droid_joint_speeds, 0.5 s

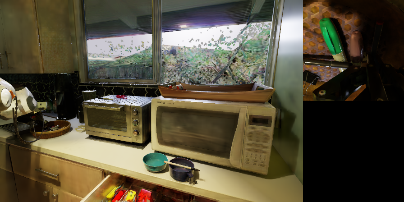R joints 49 55 -3 -61 -15 140 50, 618 624 34, 40 17 -90, -15 98 12, 7. Camera 33 -602 438, 86 48 -18, 48 -87 -1

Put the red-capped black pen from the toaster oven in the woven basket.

[0.00, -0.01, 0.00, -0.01, 0.00, 0.01, 0.00, 0.76]
